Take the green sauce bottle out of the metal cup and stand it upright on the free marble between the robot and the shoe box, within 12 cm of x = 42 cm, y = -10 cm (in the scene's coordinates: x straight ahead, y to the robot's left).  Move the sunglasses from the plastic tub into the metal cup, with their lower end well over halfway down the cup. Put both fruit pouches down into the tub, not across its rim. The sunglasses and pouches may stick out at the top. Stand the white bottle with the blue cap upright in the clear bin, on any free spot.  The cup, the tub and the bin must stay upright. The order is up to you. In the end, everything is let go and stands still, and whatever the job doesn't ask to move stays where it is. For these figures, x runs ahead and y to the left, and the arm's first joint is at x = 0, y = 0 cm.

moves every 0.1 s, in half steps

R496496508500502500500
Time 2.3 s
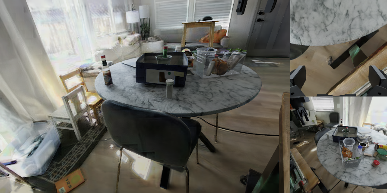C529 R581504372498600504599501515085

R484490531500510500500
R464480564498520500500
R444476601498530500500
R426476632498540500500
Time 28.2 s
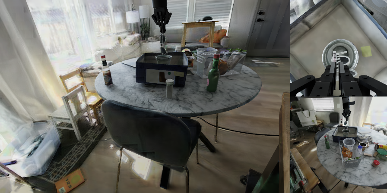C529 R523519463513598511565500424004

R500534500
R500534500
R500534500
R500534500
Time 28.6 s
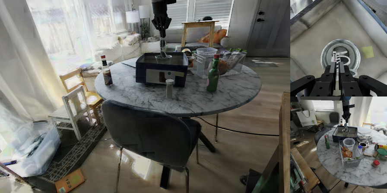C529 R523525463513598511565500424004

R500534500
R500534500
R500536500
R500536500
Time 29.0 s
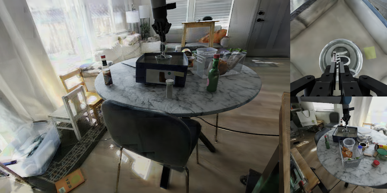C529 R523531463513598511565500424004

R502526500
R502526500
R500528500
R500534500
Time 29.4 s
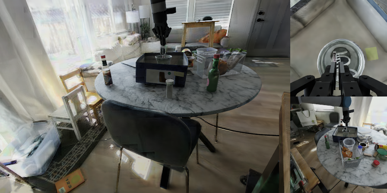C529 R523536463513598511565500424004

R500530500
R500528498
R500526500
R500524500
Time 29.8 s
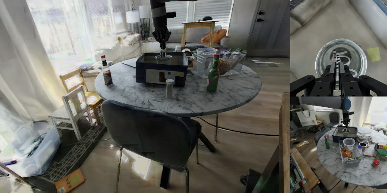C529 R523541463513598511565500424004

R500522500
R500520498
R500518498
R500512500
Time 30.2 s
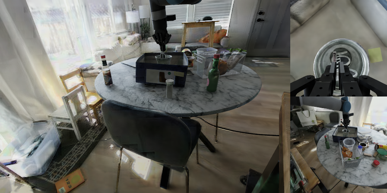C529 R523543463513598511565500424004

R500512500
R500512500
R500514500
R500512500
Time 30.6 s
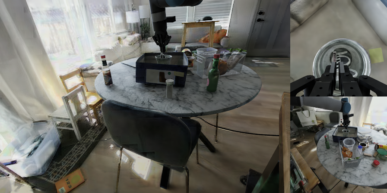C529 R523545463513598511565500424004

R500512498
R500510498
R500510500
R500508500
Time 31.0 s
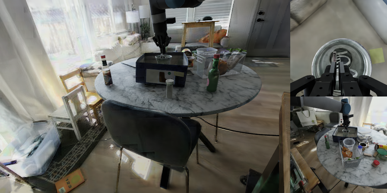C529 R523547463513598511565500424004

R500508500
R500508498
R500508500
R500508500
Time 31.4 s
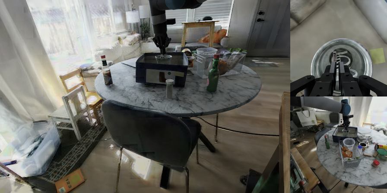C529 R523548463513598511565500424004

R500508500
R500506500
R500508498
R500508498
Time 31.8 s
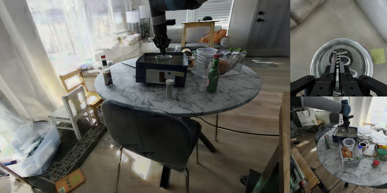C529 R523549463513598511565500424004

R500508500
R500506500
R500506500
hold
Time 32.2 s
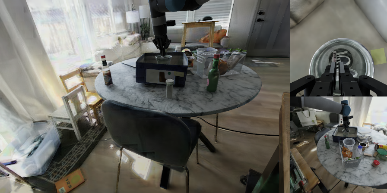C529 R523550463513598511565500424004

hold
hold
hold
R500500500500500500526
R500500500500500500526
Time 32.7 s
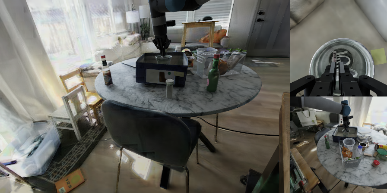C529 R523550463513598511565500424009

R500498500500500500526
R500498500500500500515
R500474500
R500450500
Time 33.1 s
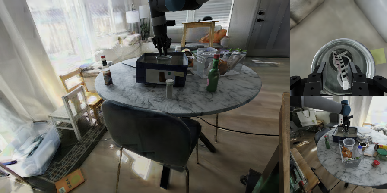C529 R523548463513598511565500424030

R526420499
R552408501
R566416500
R558434501
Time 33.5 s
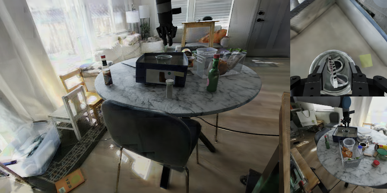C529 R530536464514598511565500424030

R534462498
R514478499
R500492498
R500492498
R500492498
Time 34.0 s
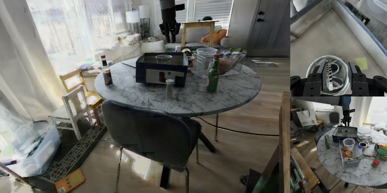C529 R534532464514598511565500424030

R500492498
R500496500
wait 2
R502498500
R512498505498496500500
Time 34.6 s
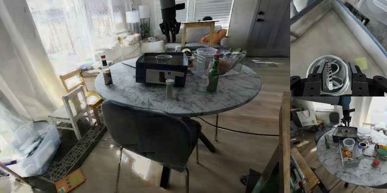C529 R535531463513598511565500424030

R526500509498492500500
R539502514496488500500
R553504517496484500500
R565504520494480500500
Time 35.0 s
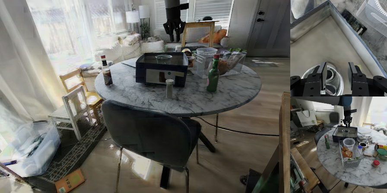C529 R542532466513599510571498429030

R577506520492476500500
R587506521492474500500
R597506522492470500500
R603506520492468500500
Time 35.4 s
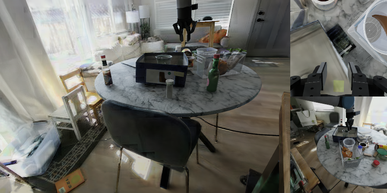C529 R558533470512599507582494443030

R609508516492466502500
R613510513492466502500
R618510509492464504500
R620510505492462502500
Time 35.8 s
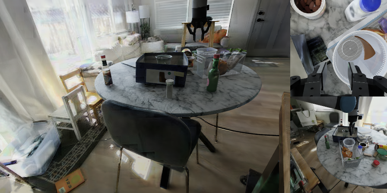C529 R579534472510599504592492463030

R620510499492460504500
R618512495494460504500
R615512491494460506500
R613514486496462504500
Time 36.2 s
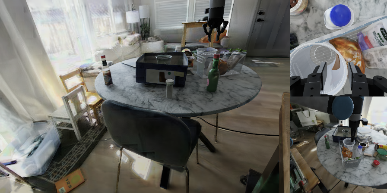C529 R601536471507600502599493487030

R609514482496462504500
R603514478496462504500
R596512475496464506500
R590512473498466506500
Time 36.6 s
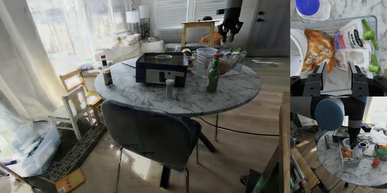C529 R617538467505600500600495508030

R582512473498468506500
R574512472500470504500
R563512476500474504500
R555510477500478504500
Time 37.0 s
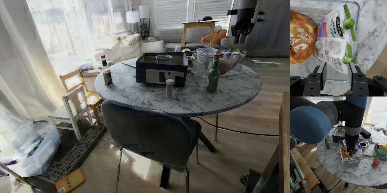C529 R631540462502600500596498527030

R547508481500480502500
R537506482500484502500
R527506486500488502500
R517504491500494502500
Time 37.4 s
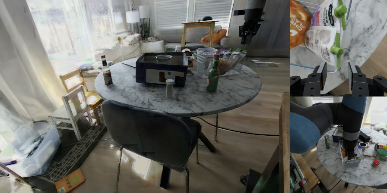C529 R639541459500600500593500538030

R506504496
hold
hold
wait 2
R500508500
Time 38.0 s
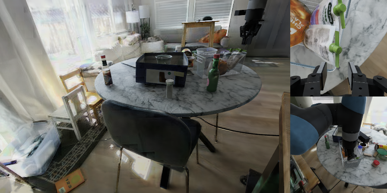C529 R639542458500600500592500538030

R498514500
R498518500
R498518500
R500518500
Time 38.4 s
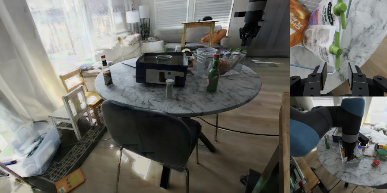C529 R639544458500600500592500538030

R500516500
R500514500
R498512500
R498514500
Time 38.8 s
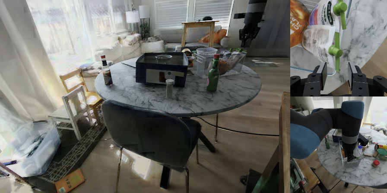C529 R639546458500600501592500538030

R498514500
R500512500
R500510500
R500510500
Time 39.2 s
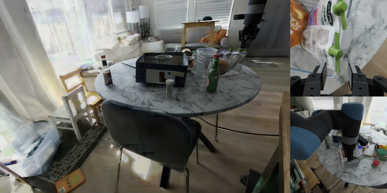C529 R639547458500600501592500538030

R498512500
R498512500
R498512500
R500510500
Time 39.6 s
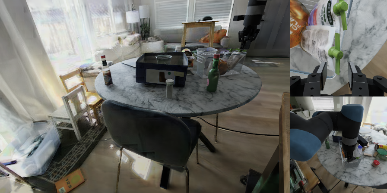C529 R639548459500600501592500538030

R500510500
R498510500
R498512500
R498510500
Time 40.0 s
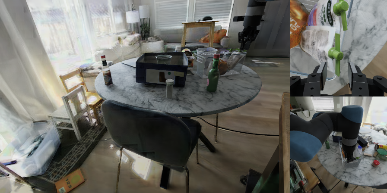C529 R639549459500600501592500538030

R500510500
R500508500
R500508500
R500506500
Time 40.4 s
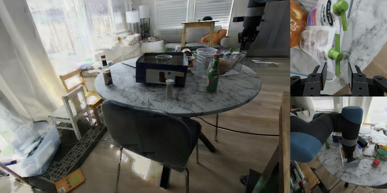C529 R639550459500600500592500538030

R500504500
R500502500
R500502500
hold
R500500500500498500470
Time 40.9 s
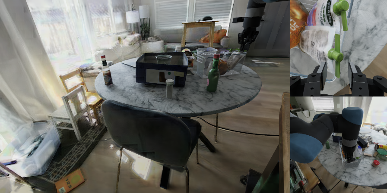C529 R639550459500600500592500538030

R500500500500498500470
R500500500500500500470
R500500500500500500486
R500500500500500500494
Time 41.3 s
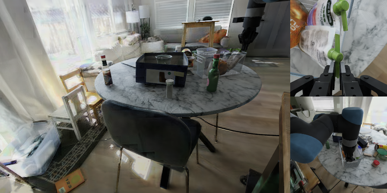C529 R639550459500600500592500539006

R500500500500500500494
R500500500500500500494
hold
hold
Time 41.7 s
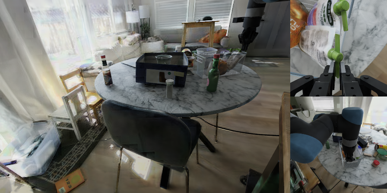C529 R639550459500600500592500539006

hold
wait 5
R484488495
R470476492
R457460489
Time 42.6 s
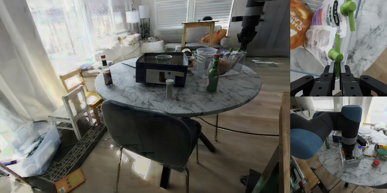C529 R637549458500600500592500539006

R456454491
R464426494
R474404497
R482382499
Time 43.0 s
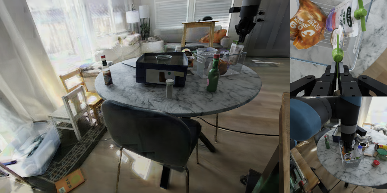C529 R630535456500600499592501539002

R482378497
R474380495
R464384492
R462408494
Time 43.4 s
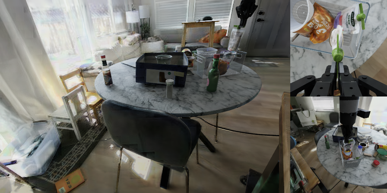C529 R626518455500600499592501539002

R466426494
R480460497
R490478497
R498492500
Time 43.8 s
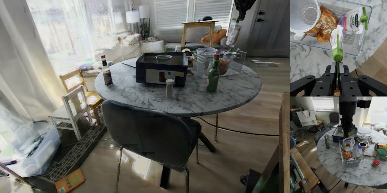C529 R622509455500600500592500539002

R498492500
R500494500
hold
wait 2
R482500505500500496497
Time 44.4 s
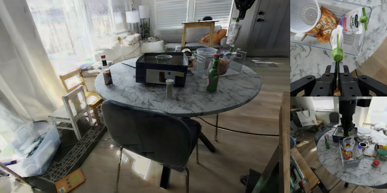C529 R622508455500600500592500539002

R437500516503500488497
R376502527505500476497
R334502531510500471497
R330502524514500473497
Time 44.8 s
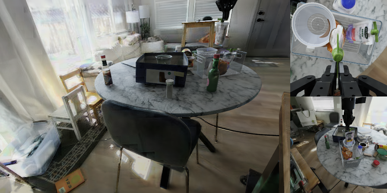C529 R604508458511599503592488539002

R375504515511500483497
R440504507507500490497
R486506503
R502504502
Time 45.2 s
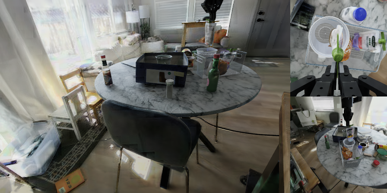C529 R588508460519598508590479538002

R502506502
R500504502
R500506502
R500504502
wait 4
R500512500
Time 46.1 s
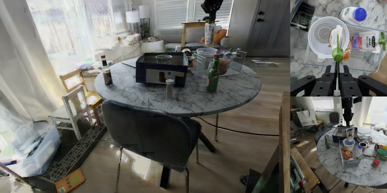C529 R588508460519598508590479538002

R500524500
R500534498
R500524500
R500524500
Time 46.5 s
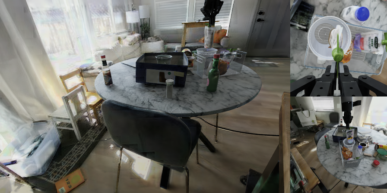C529 R588513460519598508590479538002

R500526500
R500534498
R500536498
R500536500
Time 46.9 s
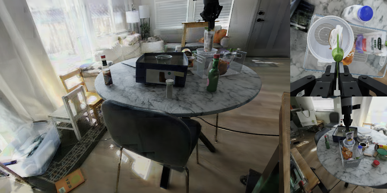C529 R588518460519598508590479538002

R498536500
R498522500
R500522498
R500526498
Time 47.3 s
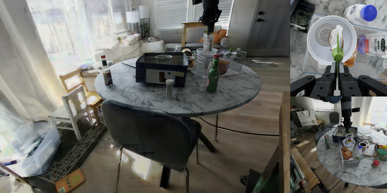C529 R588522460519598508590479538002

R500536500
R500536500
R500534500
R500534498
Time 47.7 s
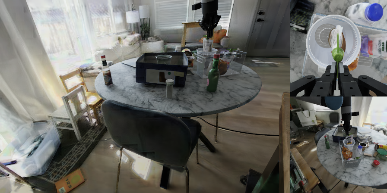C529 R588529460519598508590479538002

R500528500
R500528498
R500528500
R500530498
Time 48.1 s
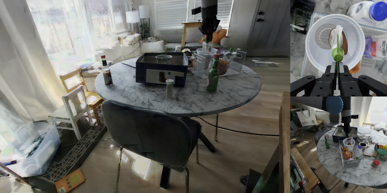C529 R588534460519598508590479538002

R498528500
R498524498
R498522498
R500520498
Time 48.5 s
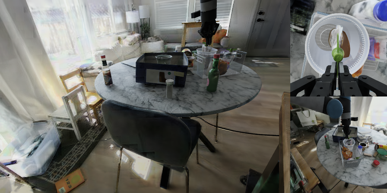C529 R588538460519598508590479538002

R500518500
R500516500
R500514498
R500510498
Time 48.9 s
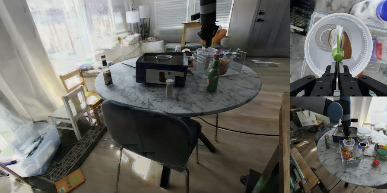C529 R588540460519598508590479538002

R500510498
R500510500
R500512500
R500510500
